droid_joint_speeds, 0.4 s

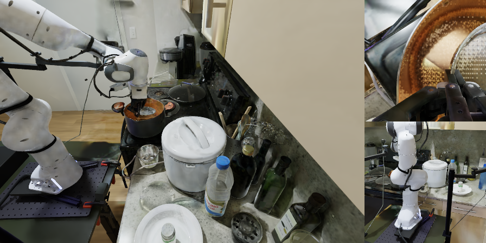R joints 22 -13 9 -145 17 124 49, 330 247 124, -20 14 -97, 50 86 2, 3. Camera 556 -519 639, 2 80 -59, 100 -2 0

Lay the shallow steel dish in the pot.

[0.02, 0.25, 0.01, -0.03, 0.04, 0.28, -0.04, 1.00]
